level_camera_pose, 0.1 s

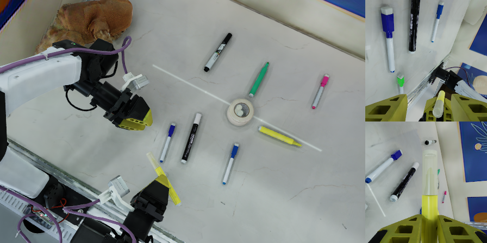R -48 648 48, 41 29 86, 37 -92 13, 14. L -92 651 182, 76 44 -48, 51 -86 1, 39. Camera 758, 0 96 28, 100 0 0
R488662262541529586537408513014 L477663295576544452551414501039

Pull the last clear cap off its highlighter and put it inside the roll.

R488662262541529586537408513000 L475660286580530448544412519040
